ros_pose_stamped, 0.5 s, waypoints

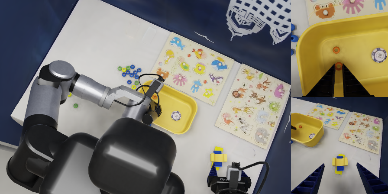R 212 -294 156, 72 29 -63, 37 -93 0, 76. L 338 41 36, 40 -7 -91, -17 -99 1, 17. Camera 36 -67 1397, 23 10 -97, 40 -92 0
right_pose: {position: {x: 0.2124, y: -0.2942, z: 0.1558}, orientation: {x: -0.886, y: -0.172, z: -0.423, w: 0.081}}
right_gripper: {position: 0.0759}
left_pose: {position: {x: 0.3379, y: 0.0414, z: 0.0357}, orientation: {x: 0.974, y: -0.082, z: 0.208, w: 0.021}}
left_gripper: {position: 0.0175}

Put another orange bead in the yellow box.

right_gripper: {position: 0.0763}
left_pose: {position: {x: 0.3376, y: 0.0416, z: 0.0206}, orientation: {x: 0.975, y: -0.083, z: 0.207, w: 0.019}}
left_gripper: {position: 0.0023}
